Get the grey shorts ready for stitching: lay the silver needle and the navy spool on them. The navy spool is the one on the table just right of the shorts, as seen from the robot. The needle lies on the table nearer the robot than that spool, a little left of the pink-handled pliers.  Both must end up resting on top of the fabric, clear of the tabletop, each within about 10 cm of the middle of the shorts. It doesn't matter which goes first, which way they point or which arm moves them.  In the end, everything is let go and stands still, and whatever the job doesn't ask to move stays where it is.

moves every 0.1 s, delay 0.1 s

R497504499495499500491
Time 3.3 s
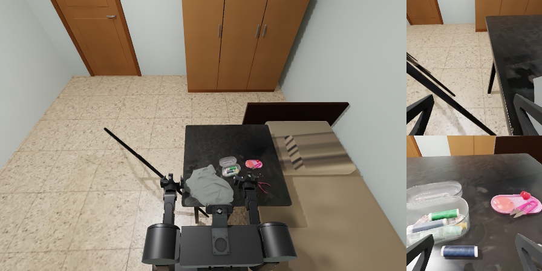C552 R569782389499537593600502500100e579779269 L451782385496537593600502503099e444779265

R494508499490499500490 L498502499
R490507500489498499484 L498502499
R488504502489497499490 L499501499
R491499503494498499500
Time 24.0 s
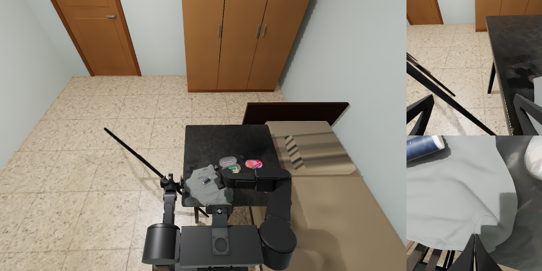C552 R528785367500600498589501546001e598716354 L451782385496537593600502503099e444779265

R478511507501496499500
R484512507e479499508
R487511505501499499500e482498507
R489508504
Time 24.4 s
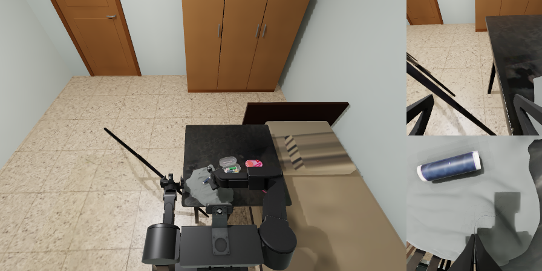C552 R521789368500600498587501550001e590717357 L451782385496537593600502503099e444779265

R491505506501499500500
R493507504
R495509503
R494509502
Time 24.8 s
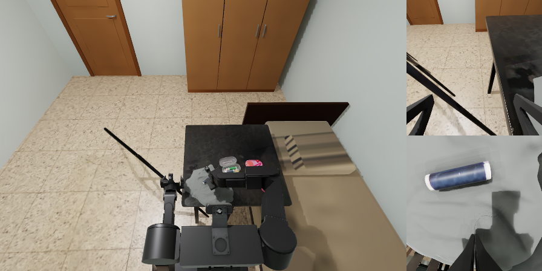C552 R518790369500600499586501551001e587717358 L451782385496537593600502503099e444779265

R495511500
R495512500
R496510500e492502502
R498506500e494500502
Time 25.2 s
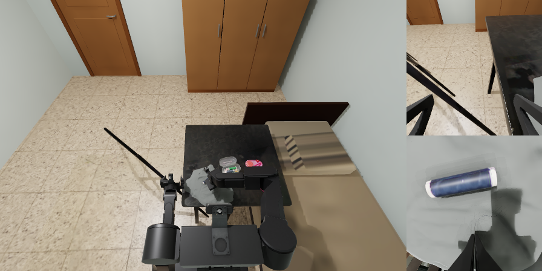C552 R517793369499600499586501551001e586718358 L451782385496537593600502503099e444779265

R499503499
R497500503
R497500503
R497500503
R498500502
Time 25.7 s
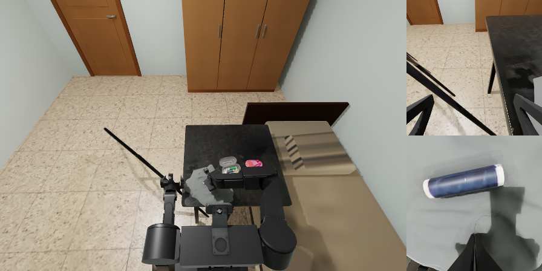C552 R517794368500600498586501551001e585718358 L451782385496537593600502503099e444779265

R499500502
hold
hold
hold
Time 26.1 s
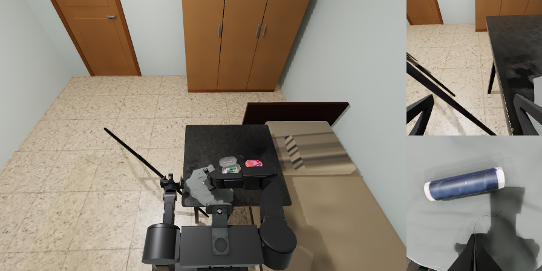C552 R517794369500600499586501551001e584718358 L451782385496537593600502503099e444779265

hold
hold
R500500500500500500516
R500500500500500500516
R500500500500500500511
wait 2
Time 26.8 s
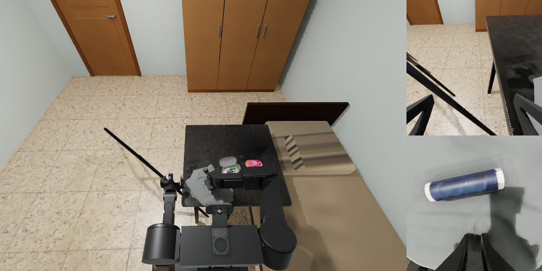C552 R517794369500600499586501551016e584718358 L451782385496537593600502503099e444779265

hold
R500491500500500500511
R500482500500500500511
R506466500501499500516
R512455497500499501511
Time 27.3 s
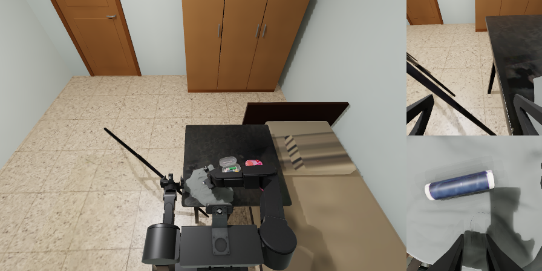C552 R517788370502600499586498551030e586714359 L451782385496537593600502503099e444779265

R515461497500499502510
R516474498500500502505
R509489494
R503497493e504493500
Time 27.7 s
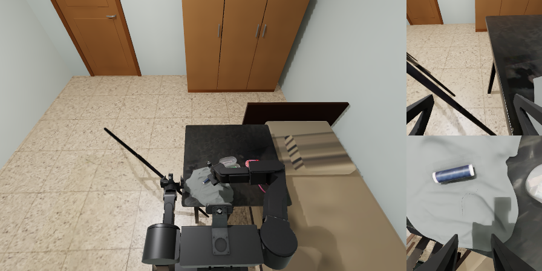C552 R522777371501600501586499551040e591706359 L451782385496537593600502503099e444779265

R500499494e500494501
R502498497
R502501495
R502502494
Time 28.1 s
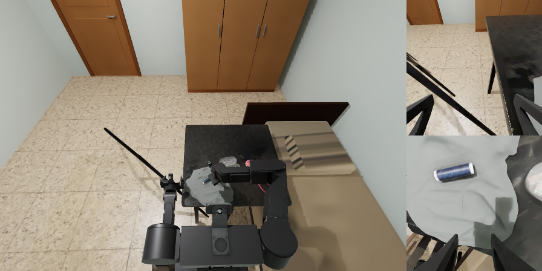C552 R522776371500600501586500551040e591704360 L451782385496537593600502503099e444779265

R501502495
R502502497
R502501499
hold
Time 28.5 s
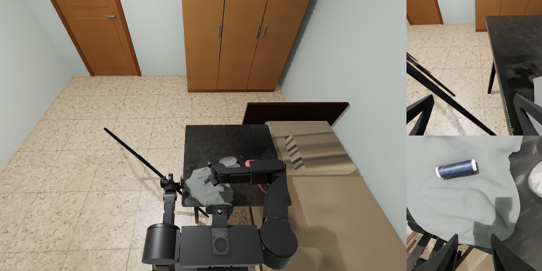C552 R522776370500600500586500551040e591704360 L451782385496537593600502503099e444779265

hold
hold
hold
hold
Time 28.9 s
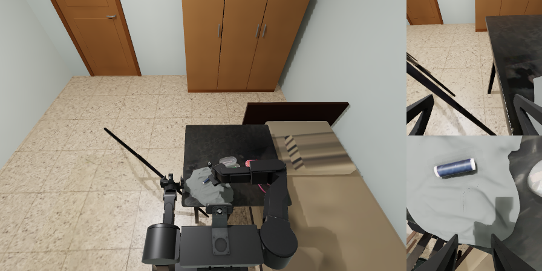C552 R522776370500600500586500551040e591704359 L451782385496537593600502503099e444779265

hold
hold
hold
hold
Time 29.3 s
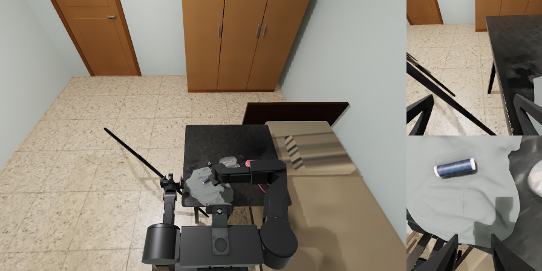C552 R522776370500600500586500551040e591704359 L451782385496537593600502503099e444779265

hold
hold
hold
hold
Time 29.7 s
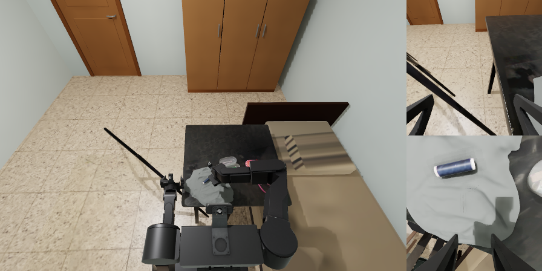C552 R522776370500600500586500551040e591704359 L451782385496537593600502503099e444779265

done
